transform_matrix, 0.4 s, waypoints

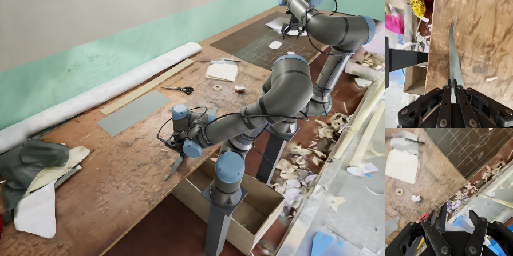R 246 -714 357, -1 0 -100, -70 -72 0, 87. L 284 285 35, 0 0 -100, 99 17 0, 9. Camera -257 819 962, 48 -54 -69, -75 -67 0
right matrix: 0.719 -0.695 -0.006 0.246 -0.695 -0.719 0.001 -0.714 -0.005 0.004 -1.000 0.357; gripper: 0.087
left matrix: -0.171 0.985 0.004 0.284 0.985 0.171 -0.004 0.285 -0.005 0.004 -1.000 0.035; gripper: 0.009

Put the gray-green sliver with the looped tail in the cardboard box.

right matrix: 0.719 -0.695 -0.006 0.246 -0.695 -0.719 0.000 -0.714 -0.005 0.004 -1.000 0.357; gripper: 0.088
left matrix: -0.173 0.985 0.008 0.285 0.985 0.173 -0.003 0.285 -0.004 0.007 -1.000 0.195; gripper: 0.000
